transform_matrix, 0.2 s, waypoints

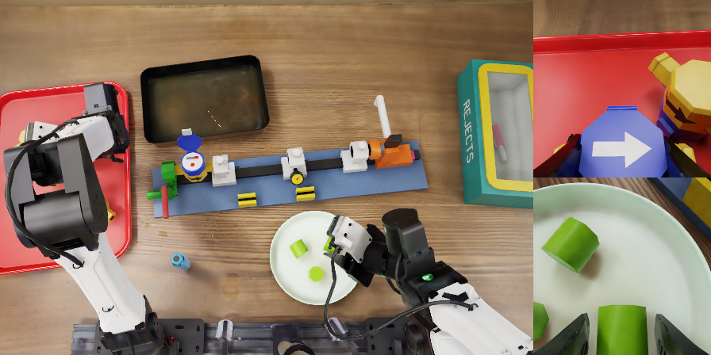R 170 -100 25, 33 62 -71, 88 -47 0, 41. L 345 474 48, -8 86 -50, 100 9 0, 44. Camera 24 35 906, 31 0 -95, -1 -100 0
right matrix: 0.334 0.881 0.334 0.170 0.624 -0.473 0.622 -0.100 0.706 0.001 -0.708 0.025; gripper: 0.041
left matrix: -0.046 0.996 -0.078 0.345 0.495 0.090 0.864 0.474 0.867 0.001 -0.498 0.048; gripper: 0.044

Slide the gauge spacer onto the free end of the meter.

right matrix: 0.320 0.876 0.360 0.172 0.619 -0.481 0.621 -0.110 0.717 0.024 -0.696 0.060
left matrix: -0.066 0.997 -0.051 0.347 0.492 0.077 0.867 0.472 0.868 0.032 -0.495 0.093; gripper: 0.033
